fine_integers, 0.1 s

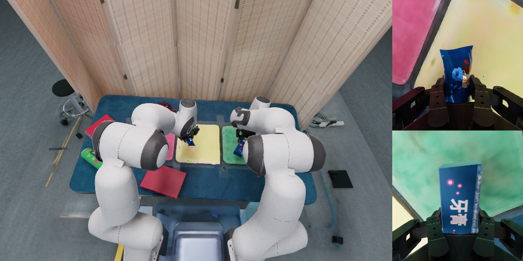R 526 -252 89, -18 7 -98, -46 -89 2, 46. L 526 81 91, 0 0 -100, 50 -87 0, 33. Camera -87 17 1123, 55 2 -84, 7 -100 2
52645,-25223,8892,-30123,7296,2952,4594,52575,8069,9082,-30338,-8064,-83,3258

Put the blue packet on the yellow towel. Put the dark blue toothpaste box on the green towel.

55562,-26797,7720,-29983,6962,3169,606,55160,4648,8200,-30064,-9033,-47,3266
